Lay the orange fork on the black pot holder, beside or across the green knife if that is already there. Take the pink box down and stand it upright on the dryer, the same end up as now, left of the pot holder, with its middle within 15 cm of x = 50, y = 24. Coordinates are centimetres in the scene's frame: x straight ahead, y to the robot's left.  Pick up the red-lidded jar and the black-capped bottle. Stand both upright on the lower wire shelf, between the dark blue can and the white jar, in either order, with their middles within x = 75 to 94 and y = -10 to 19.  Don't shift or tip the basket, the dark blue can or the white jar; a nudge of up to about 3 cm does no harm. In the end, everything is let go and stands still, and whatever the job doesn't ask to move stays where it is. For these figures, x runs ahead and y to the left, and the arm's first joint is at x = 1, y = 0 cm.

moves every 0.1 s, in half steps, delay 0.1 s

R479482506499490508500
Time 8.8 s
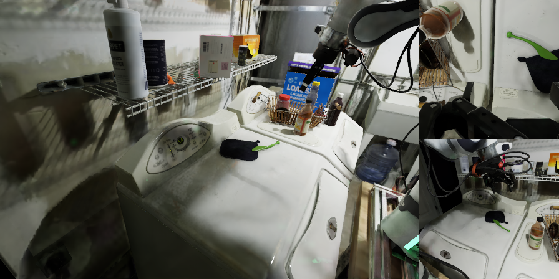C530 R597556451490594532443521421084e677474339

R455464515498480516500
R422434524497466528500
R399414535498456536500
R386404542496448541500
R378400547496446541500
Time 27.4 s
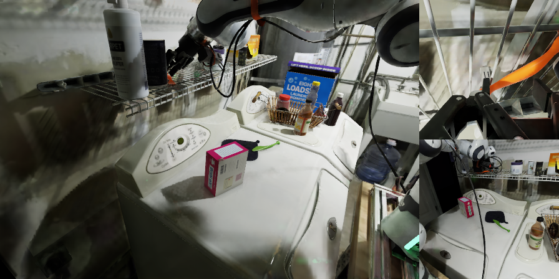C530 R462550444437576515456481412050e601500369

R502502500500500500460
R502502500500500500460
R502502500500500500462
R504504500500500500471
R504504498498500498481
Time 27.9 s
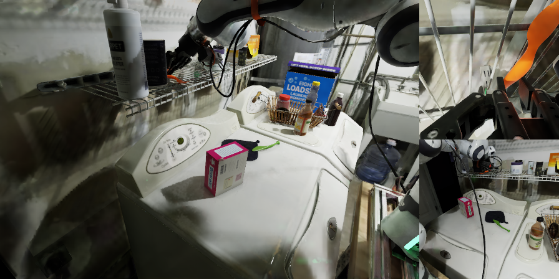C530 R461550444437576515456481412018e601500369

R504504498498500498484
R504504498498500498484
R504504498498500498484
R504504498
R504504498
R504504498
R504504498
R504504498
R504504498
R504504498
R504504498
R504504498
R504504498
R504504498
R504504498
R509488505
R515474510
R528454517
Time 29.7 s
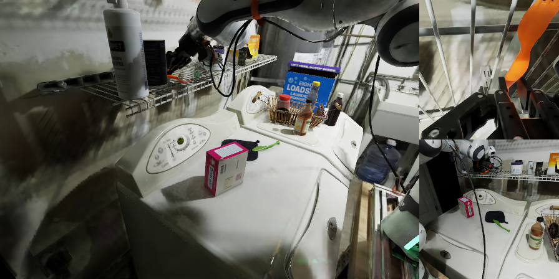C530 R462550444437576515456481412016e601500369

R536434520
R553426505
R569426489
R594444460
R614462434506498499490
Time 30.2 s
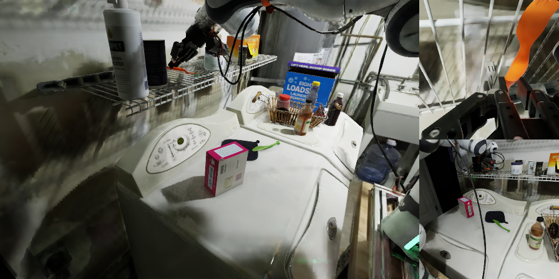C530 R468542446437577513456479413016e607495369

R628474416506498501490
R637482407506500501490
R645488406506504501490
R649488410504510504490
R637486423504516504490
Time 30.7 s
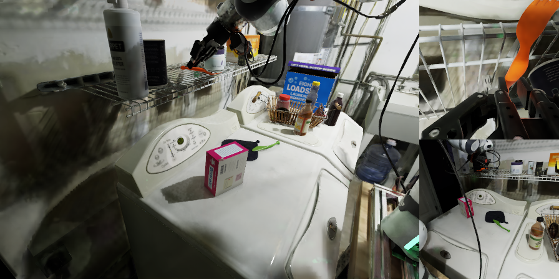C530 R488540434440578514455481412016e626480363

R622484437503520506490
R606484453503524506490
R593484464503528508490
R580490478505534508490
R571494489505538508490
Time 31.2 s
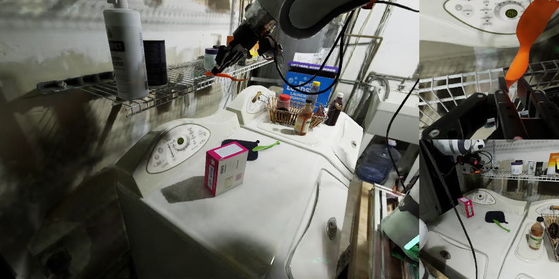C530 R508541424445581523444485419016e648473361

R562502502505540508490
R555508510505540508490
R551522523507544505490
R547534529506548503490
R544550540506550501490
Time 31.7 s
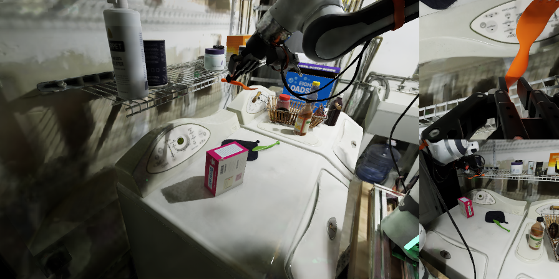C530 R520547424454581538425488435016e656472358

R539558546504552502490
R536568555506556501490
R530578559506558499490
R531590563506564499490
R529598567506568499490
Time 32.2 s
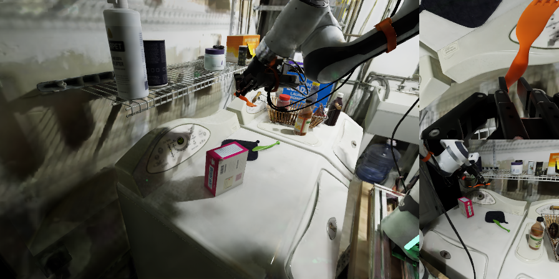C530 R531563432474581552407493464016e651472358

R530604575508572499490
R527608582510576497490
R523612586512576497490
R519616586512576497490
R511618581512568497490
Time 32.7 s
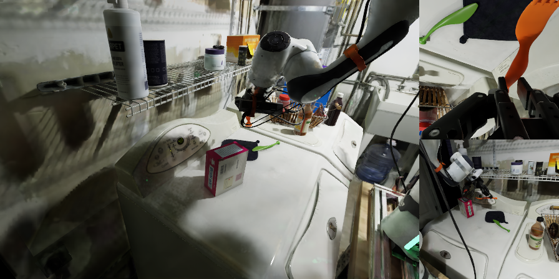C530 R544585442506581558401500511016e637476363

R506618576512560499490
R494614559510544501490
R487608546508532503490
R479592532507518505490
R474574525505510506490
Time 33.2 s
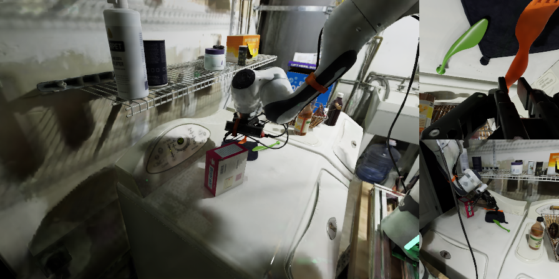C530 R550609451528578556409504541016e618486371

R470554521505506508490
R466540520505502510490
R466530520505500510490
R466526520505498510490
R466522520505498512490
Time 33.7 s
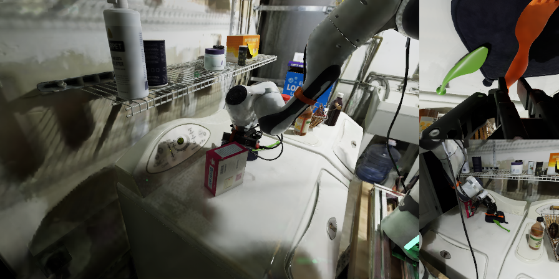C530 R551619451532577555411505545016e612492374

R466520520505498512490
R468512519505496512490
R468506519505496510490
R468500519505496510490
R468496519507496509490
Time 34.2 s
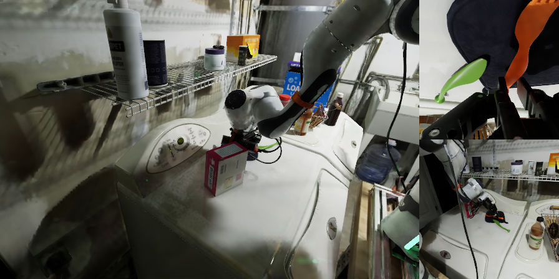C530 R551623451532578554411505545016e610494375

R468496519507496509490
R468496519505496510490
R473498515505496508490
R481500510505498506490
R490500503
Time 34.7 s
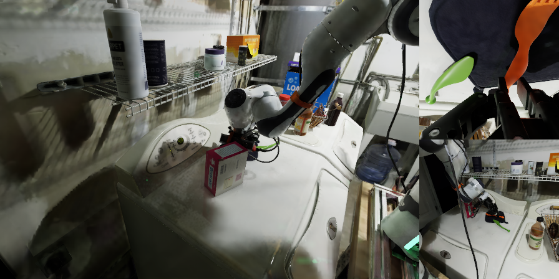C530 R548622454529578556410501544016e609494375

R496500498
hold
hold
hold
hold
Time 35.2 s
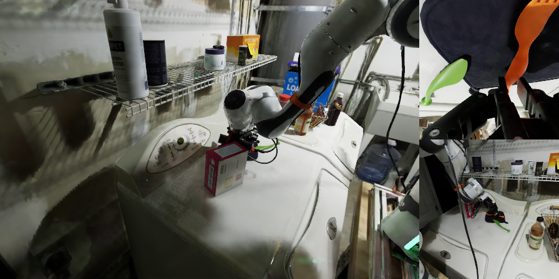C530 R547623454528577557410500544016e609495375

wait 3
R502488500498500500534
R502478500498500500534
R504448500500500500534
R506420499500500498525
R530390501500502496516
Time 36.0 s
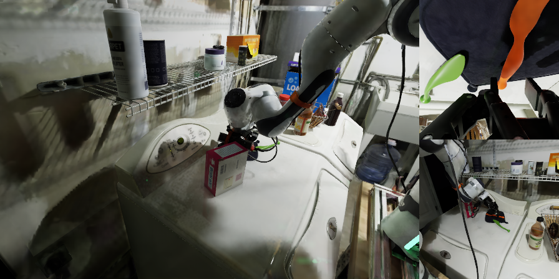C530 R546620455527577558410498544038e610493374

R557372502501502494507
R601370504503506490500
R639378504505508487500
R668386507507510487500
R684394507509508487500
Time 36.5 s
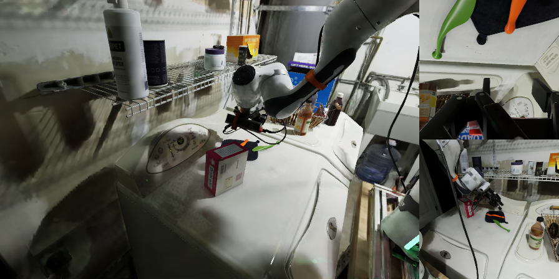C530 R556600460530574561412498547050e622484371

R690396506511508487500
R692398506511510487500
R688398508511510489500
R684400511511510489500
R673422522511510489500
